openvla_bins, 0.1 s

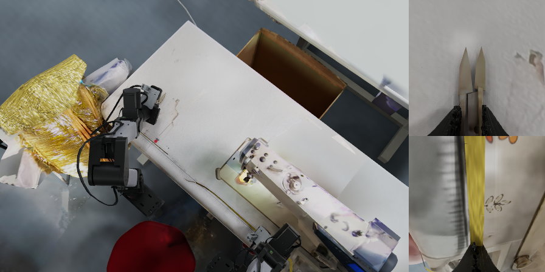R 254 385 1258, 37 27 89, 63 -78 -3, 2. L -185 -115 1419, 30 -34 89, 90 42 -14, 19. Camera 1341, 0 -30 -95

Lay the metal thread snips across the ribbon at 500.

128 128 128 128 128 128 0 129 128 125 129 128 129 0
